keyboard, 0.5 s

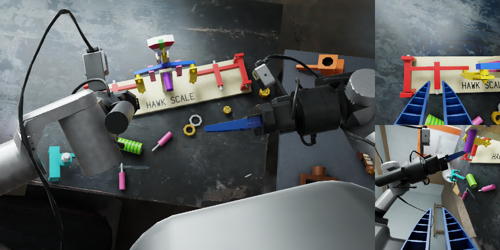R 47 709 202, -99 6 -15, 2 98 21, 18. L -162 800 297, -3 86 51, 98 -8 21, 21. Camera 869, 0 96 29, 100 0 0

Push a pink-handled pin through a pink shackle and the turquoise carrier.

L> r32 s2 x1
